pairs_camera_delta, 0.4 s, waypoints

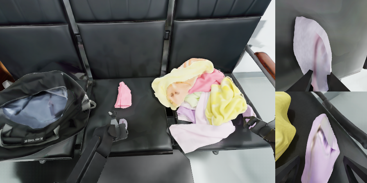R 603 164 640, 21 -20 96, 87 49 -9, 82. L -65 216 640, 40 28 87, 89 -35 -30, 16. Base. Camera 695, 0 -51 -86

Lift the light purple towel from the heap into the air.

R: position x=+5 y=+0 z=+13 rotation rx=-0.7 ry=-0.2 rz=+0.0 grip=-54 | L: position x=+0 y=+0 z=+0 grip=+42 | base forward=+0 left=+0 turn_left=+0.0
